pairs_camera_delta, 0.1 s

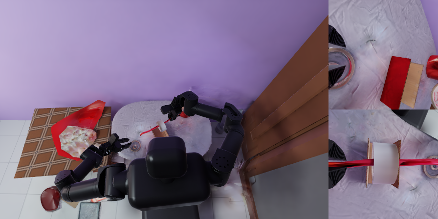R 50 65 1338, -22 57 79, -49 -77 41, 10. L -274 252 1413, 63 -10 77, 64 63 -44, 29. Camera 1440, -2 -46 -89

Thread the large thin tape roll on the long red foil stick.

R: rotation rx=+0.0 ry=+0.0 rz=+0.1 grip=-10 | L: position x=-6 y=+2 z=+2 rotation rx=+0.5 ry=-1.2 rz=+1.7 grip=-6
